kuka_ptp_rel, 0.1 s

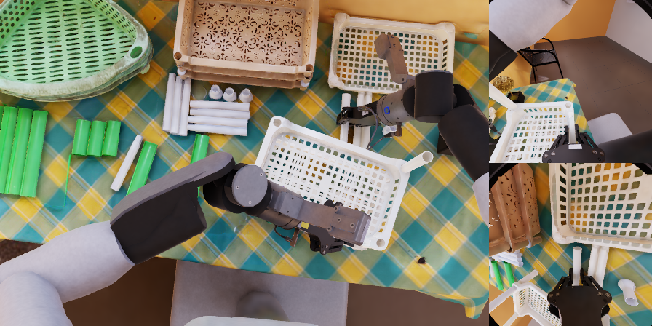R joints 43 30 -64 -58 106 57 -23, 446 -130 20, 0 39 -92, 0 -92 -39, 15. L joints -18 29 58 -112 0 31 -55, 206 -118 181, -19 -75 -64, -97 25 -1, 13. Camera 174 56 1079, 16 1 -99, 9 -100 0

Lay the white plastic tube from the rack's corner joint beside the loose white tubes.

R: PTP_REL {A1 0.04, A2 -0.04, A3 -0.06, A4 0.12, A5 -0.10, A6 0.04, A7 0.13}
R: GRIP(27.9)
L: PTP_REL {A1 0.07, A2 0.10, A3 0.02, A4 -0.33, A5 0.07, A6 0.07, A7 0.19}
L: GRIP(41.9)
